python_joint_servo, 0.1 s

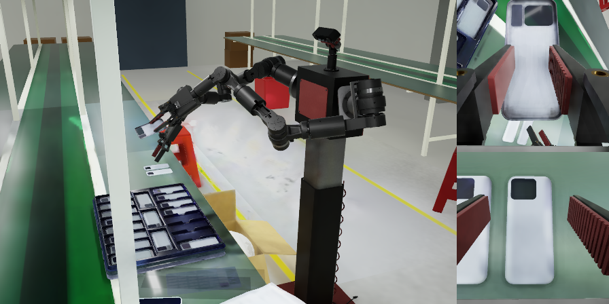R joints -91 41 105 -105 49 71 31, 646 -469 55, 58 0 -82, 0 -100 0, 68. L joints 2 95 -55 -54 -25 73 -105, 707 -82 346, 66 -41 -63, 30 -62 73, 31. Camera 1025 1675 871, -32 -88 -34, -94 34 0
right.servo_j([-1.585, 0.718, 1.826, -1.833, 0.852, 1.246, 0.544])
right.gripper.move(0.068)
left.servo_j([0.043, 1.666, -0.954, -0.948, -0.433, 1.268, -1.831])
left.gripper.move(0.031)

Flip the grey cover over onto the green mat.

right.gripper.move(0.070)
left.servo_j([0.035, 1.674, -0.962, -0.940, -0.434, 1.267, -1.835])
left.gripper.move(0.036)
